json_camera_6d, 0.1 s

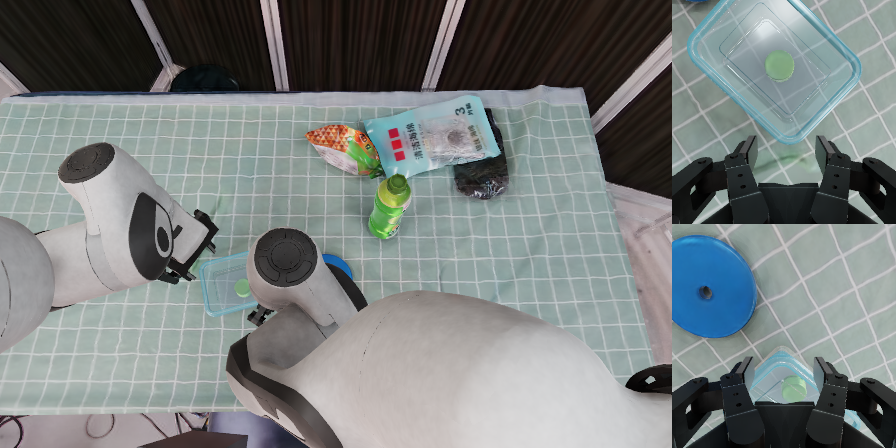R -111 127 770, -17 28 94, -51 79 -33, 54. L -259 70 793, 12 44 89, -51 79 -32, 52. Camera 842, 2 -37 -93
{"right": {"position": [-0.111, 0.127, 0.770], "rotation": [0.841, 0.540, -0.009, -0.513, 0.793, -0.329], "gripper": 0.054}, "left": {"position": [-0.259, 0.070, 0.793], "rotation": [0.850, 0.418, -0.320, -0.513, 0.795, -0.325], "gripper": 0.052}}

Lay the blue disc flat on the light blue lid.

{"right": {"position": [-0.087, 0.119, 0.728], "rotation": [0.919, 0.395, 0.006, -0.372, 0.871, -0.321], "gripper": 0.073}, "left": {"position": [-0.263, 0.042, 0.763], "rotation": [0.915, 0.309, -0.259, -0.390, 0.843, -0.371], "gripper": 0.073}}
